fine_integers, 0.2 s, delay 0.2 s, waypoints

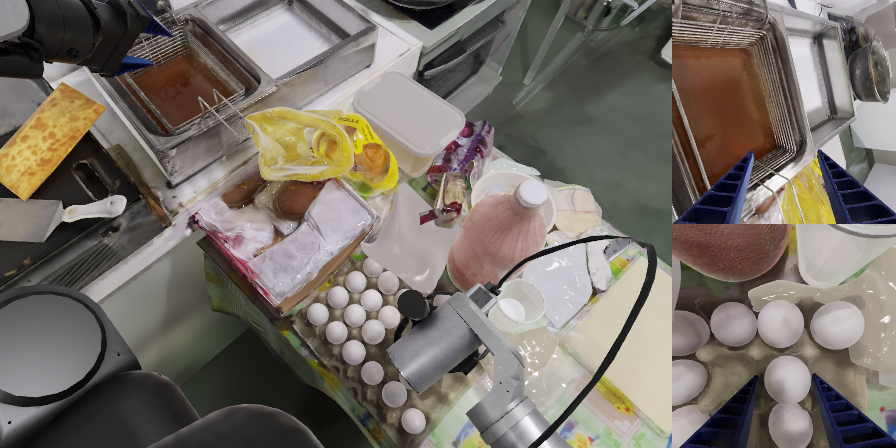R 429 -8 40, 41 0 -91, -2 -100 0, 55. L 351 653 338, 71 26 -66, 71 -27 65, 64. Camera 153 -3 821, 33 35 -88, 73 -69 0
42902,-801,3976,30712,-329,6578,5480,35100,65321,33804,20094,16926,11184,6389

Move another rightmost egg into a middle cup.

41991,-932,7111,30700,-232,6500,5482,35111,65312,33815,20083,16919,11175,6426
